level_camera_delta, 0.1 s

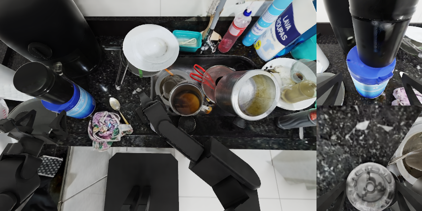R -55 603 153, -23 91 35, 85 1 53, 76. L -368 441 92, 2 34 94, 100 -1 -2, 99. Camera 624, -1 97 26, 100 1 0

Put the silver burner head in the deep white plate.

R500489501500500500481
